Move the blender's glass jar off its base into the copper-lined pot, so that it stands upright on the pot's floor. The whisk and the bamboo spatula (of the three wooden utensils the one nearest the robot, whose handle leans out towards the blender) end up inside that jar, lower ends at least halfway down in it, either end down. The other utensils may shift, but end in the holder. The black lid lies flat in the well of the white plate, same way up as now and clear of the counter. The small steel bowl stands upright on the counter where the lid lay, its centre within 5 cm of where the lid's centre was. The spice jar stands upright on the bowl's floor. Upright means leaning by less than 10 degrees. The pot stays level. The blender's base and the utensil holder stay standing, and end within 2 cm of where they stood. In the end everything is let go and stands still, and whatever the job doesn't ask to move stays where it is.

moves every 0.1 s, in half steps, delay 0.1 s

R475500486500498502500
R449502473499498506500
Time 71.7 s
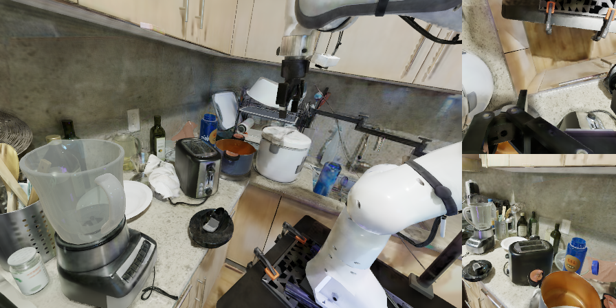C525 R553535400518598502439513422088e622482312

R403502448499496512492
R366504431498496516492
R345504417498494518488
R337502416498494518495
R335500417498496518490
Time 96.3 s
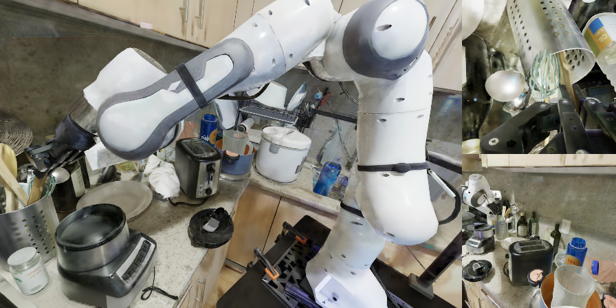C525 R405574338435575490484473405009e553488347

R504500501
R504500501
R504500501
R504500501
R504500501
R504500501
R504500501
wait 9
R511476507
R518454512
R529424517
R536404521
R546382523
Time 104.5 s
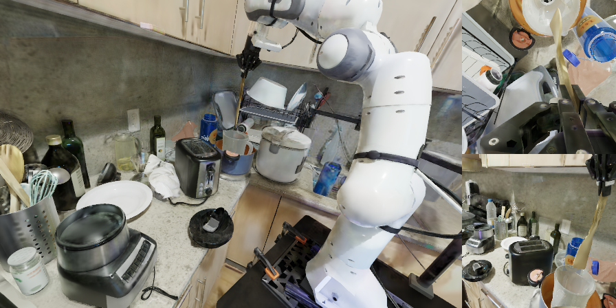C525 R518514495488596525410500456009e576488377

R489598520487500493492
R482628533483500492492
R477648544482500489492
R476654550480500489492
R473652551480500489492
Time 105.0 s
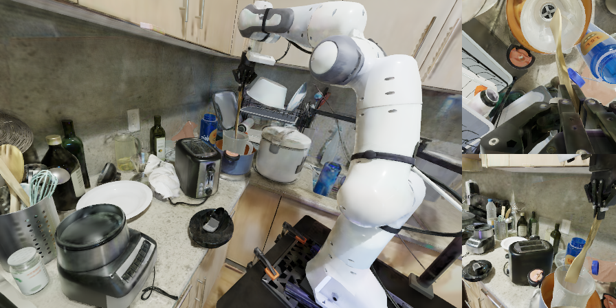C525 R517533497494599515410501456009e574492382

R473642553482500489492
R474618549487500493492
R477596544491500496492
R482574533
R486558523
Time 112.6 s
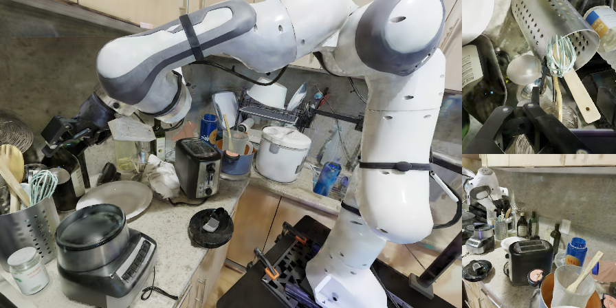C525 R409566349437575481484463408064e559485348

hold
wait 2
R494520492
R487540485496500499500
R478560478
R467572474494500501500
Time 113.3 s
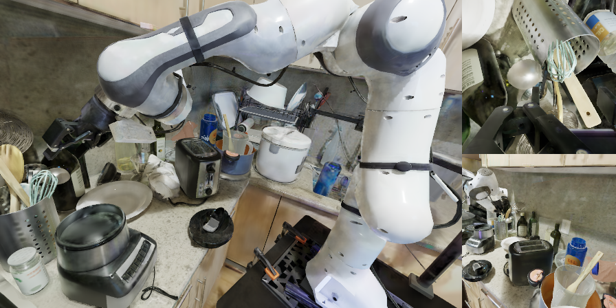C525 R410568348437575481484463408064e559485348

R455572475495500503500
R446568477495500503500
R439556479495498505500
R434548482497498505500
R443530490
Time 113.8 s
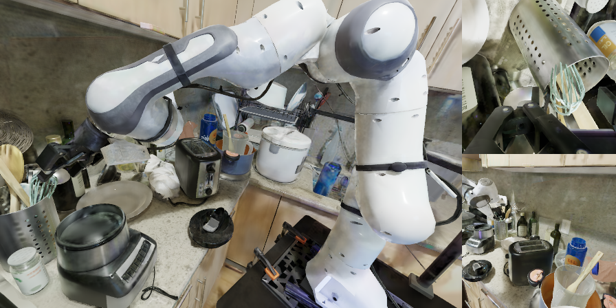C525 R406581344438576480483462409064e552489349

R454518495
R463508499
R469502501
R473502502
R473502500
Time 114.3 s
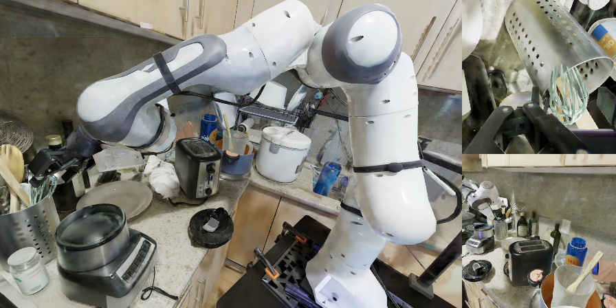C525 R403583343438575479483461409064e548492350

R477506501500498502460
R484506500500498502460
R489504502500500500460
R496502501500500500460
R500498500502500500460
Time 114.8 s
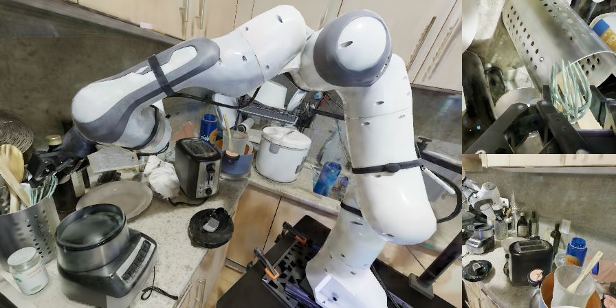C525 R400584343437575478484460410043e546494351

R502496499502500500467
R504498501500500500475
R506498501500500500476
R506498501500500500476
R506498501
R506498501
R506498501
R506498501
R506498501
R506498501
R506498501
R506498499
R504498499
R504498499
R504500499
R504500499
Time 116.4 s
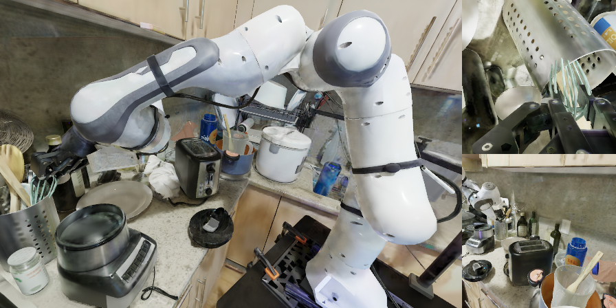C525 R399584343437574479484461409025e545494350

R504502499
R502502499
hold
R507480506
R513458515
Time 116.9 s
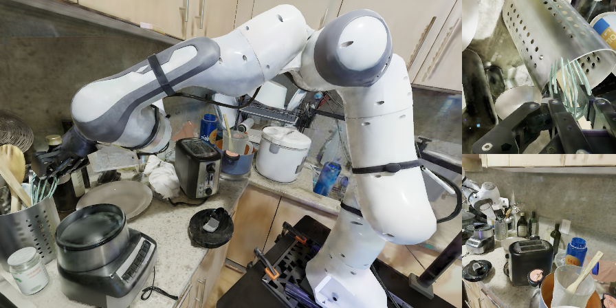C525 R400583343437574479484461409025e546494351

R523432526
R529412532
R536388539
R541374543
R546364546
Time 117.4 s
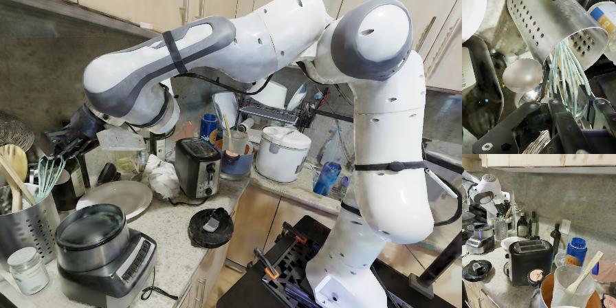C525 R403570349436574479484461409025e553489350

R550362549
R549362551
R547362551
R547364554
R544364558
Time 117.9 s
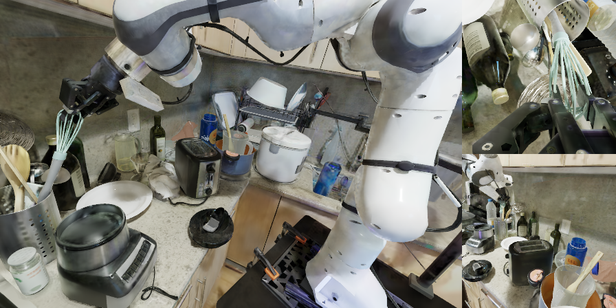C525 R412545358436574479485462409025e567481347

R559388580498508493490
R573412600498516489490
R589442618499522487490
R601462629499528485490
R610476633500532484490
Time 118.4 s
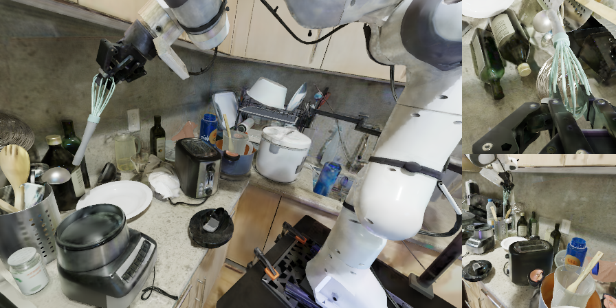C525 R423527372437575482481463409025e577477344

R616482635500532482490
R618484633501534480490
R620482634503534480490
R618482633503534480490
R618482635502534482490
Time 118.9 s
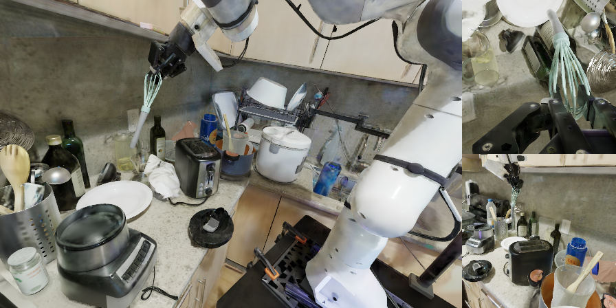C525 R446523401442581495460467414025e586475342

R618484635502534482490
R617484637502534482490
R615486637500534482490
R613486638500534482490
R610484642500532482490
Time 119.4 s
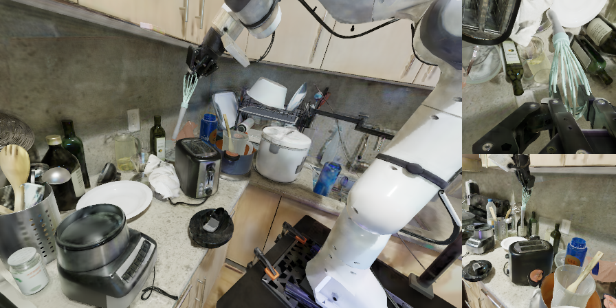C525 R467521424448585506445472422025e591474341

R609482644502530484490
R607482647502530484490
R604484650502530484490
R601488654502530484490
R600492658500528484490
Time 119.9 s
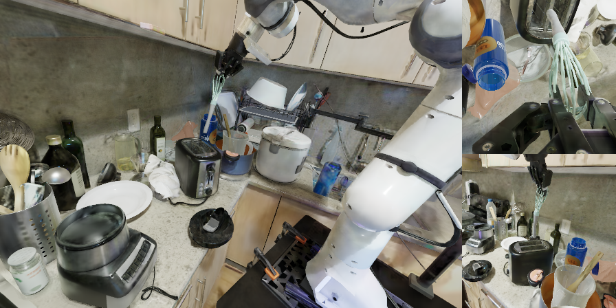C525 R492519450457589516429478433025e592475344

R599494662500528482490
R600494664502528482490
R600494666502528482490
R600494664502528482490
R599500662502526482490
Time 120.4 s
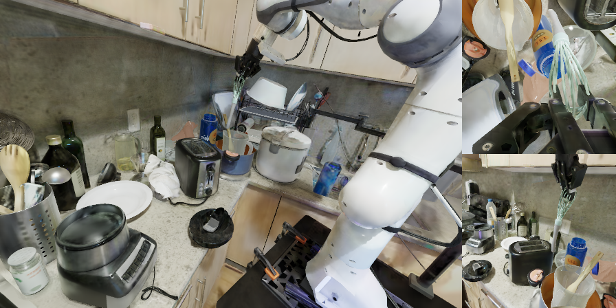C525 R513518475467591523418484445025e590476354

R596506657502526482490
R566524621502518484490
R537540585501512486490
R512534552501506488490
R500516535502504490490
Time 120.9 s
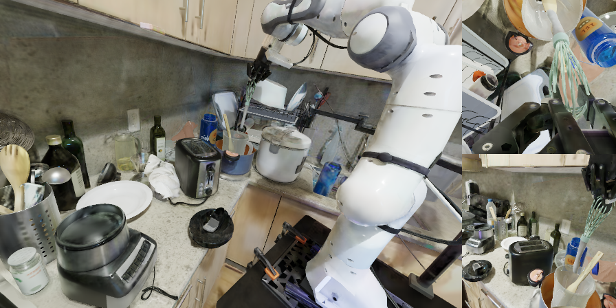C525 R528523494474593526412488455025e587480364

R499500531504504493490
R499492531506504493490
R499492529506504493490
R499494529504504493490
R498496526503504495490
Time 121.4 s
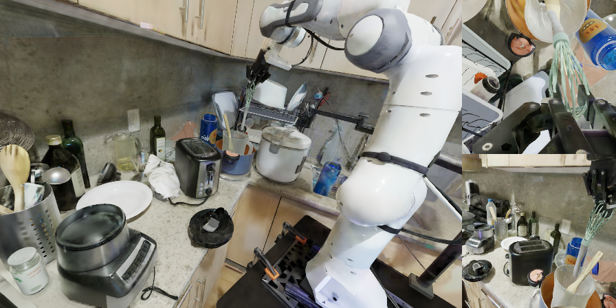C525 R529524495475593526411489455025e586480366

R495496521
R497498514
R499498506
hold
R503498495
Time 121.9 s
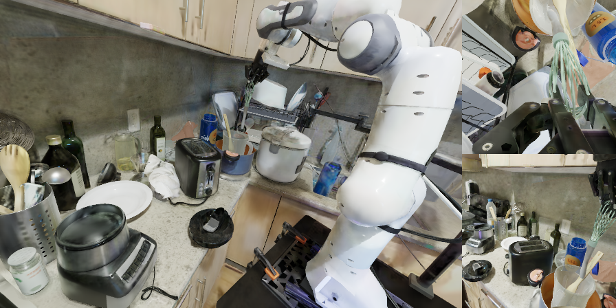C525 R528524499478593528411492456025e584482369

R504498491
R504500491
R502500492
R502500492
R501498494
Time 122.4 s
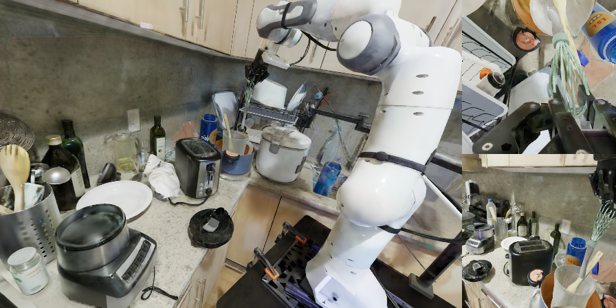C525 R528524499478594528410492456025e584482369

R501498494
R501498494
R501498494
R501500496
hold
R500502498
R500504498
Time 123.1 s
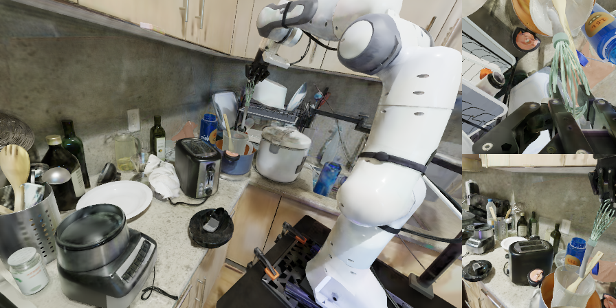C525 R528523498478594527410492456025e584482369

R500504498
R502532500
R503558505496498501490
R503596511495498505490
R504622519494498507490
R504640528493498511490
R505648532493496511490
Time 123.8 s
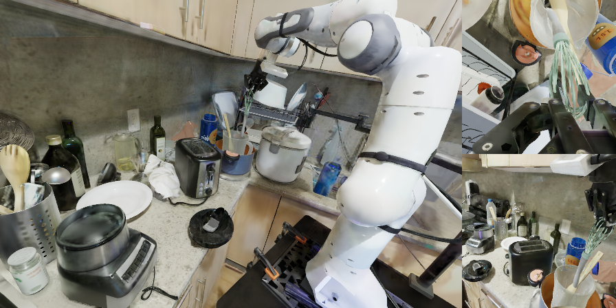C525 R529537498478595523410490458025e584482369

R504646534493496511490
R504642534493496511490
R501618531496496509490
R499596529498496510490
R496574524502496509490
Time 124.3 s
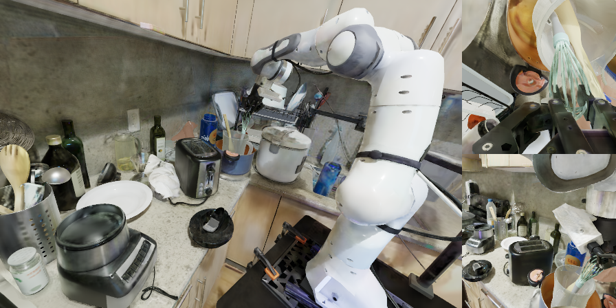C525 R531564500475596516410484459025e582485375

R495560521504496507490
R494538517505496505490
R492520515505496505490
R492508515505496505490
R492502517505496505490
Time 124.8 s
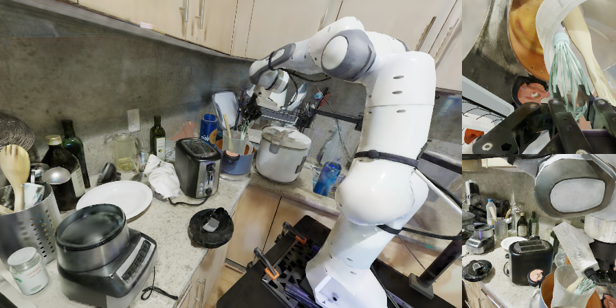C525 R531573501475595515411483459025e581487378

R492502517505496505540
R492502515505496505540
R495504513503498505540
R498506510501498504531
R500506508500500502522
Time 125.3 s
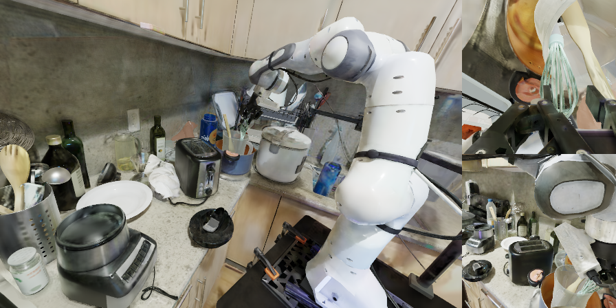C525 R531572502472595517411482457047e581487378

R499504506500500500514
R497500503500500500505
R498498501
R498496501
R500496502
